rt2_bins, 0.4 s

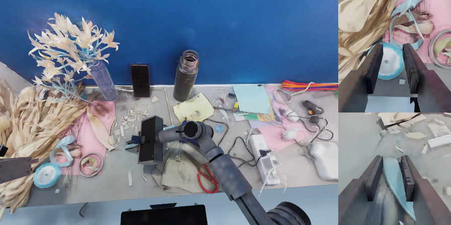R 453 142 15, 5 71 -70, 100 -6 0, 20. L 391 411 138, 29 1 -96, 2 -100 -1, 21. Camera 306 22 622, 43 -8 -90, -7 -100 6

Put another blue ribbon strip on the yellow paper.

0 128 127 145 128 128 128 255 128 128 128 128 128 128 200
